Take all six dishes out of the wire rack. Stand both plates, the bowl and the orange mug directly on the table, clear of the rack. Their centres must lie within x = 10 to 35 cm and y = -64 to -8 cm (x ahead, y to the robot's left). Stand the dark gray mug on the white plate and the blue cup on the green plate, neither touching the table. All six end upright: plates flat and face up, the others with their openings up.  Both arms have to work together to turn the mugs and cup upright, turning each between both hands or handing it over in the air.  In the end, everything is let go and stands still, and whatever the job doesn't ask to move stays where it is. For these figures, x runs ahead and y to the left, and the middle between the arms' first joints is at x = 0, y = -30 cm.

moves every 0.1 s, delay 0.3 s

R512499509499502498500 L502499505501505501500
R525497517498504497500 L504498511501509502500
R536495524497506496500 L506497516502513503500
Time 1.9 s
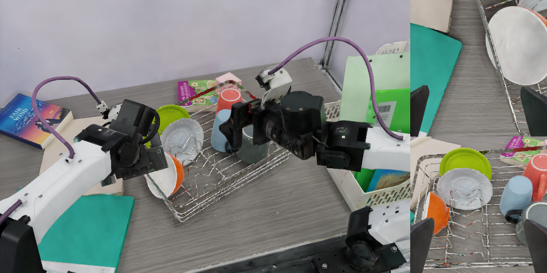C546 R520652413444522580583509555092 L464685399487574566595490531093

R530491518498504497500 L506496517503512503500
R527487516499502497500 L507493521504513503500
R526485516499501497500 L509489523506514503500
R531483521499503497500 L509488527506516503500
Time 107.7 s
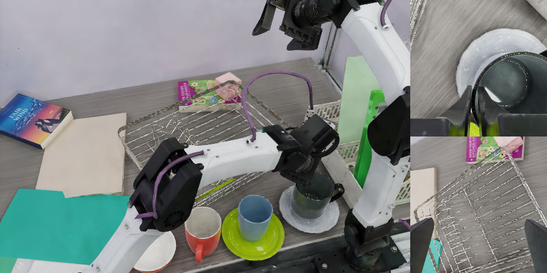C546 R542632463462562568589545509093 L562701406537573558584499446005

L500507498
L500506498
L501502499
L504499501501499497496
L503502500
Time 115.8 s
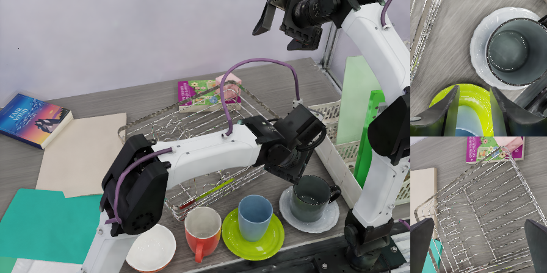C546 R542632463462562568589545509093 L552688399538572558584498446030

L500503500
L500503500
L500503500
L500503500
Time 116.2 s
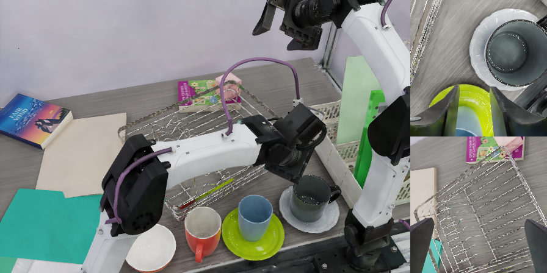C546 R542632463462562568589545509093 L553688399538572558584498446030

L500503500
L500503500
L500503500
L500503500
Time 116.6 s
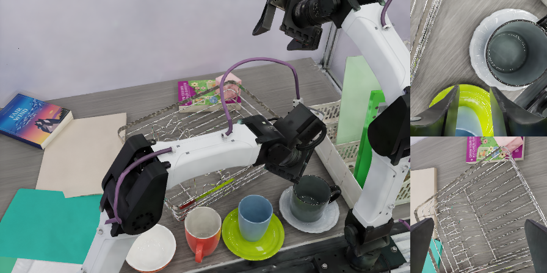C546 R542632463462562568589545509093 L553688399538572558584498446030

L500503500
L500503499
L500503500
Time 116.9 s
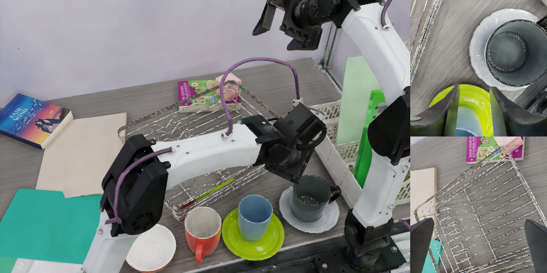C546 R542632463462562568589545509093 L553688399538572558584498446030

done
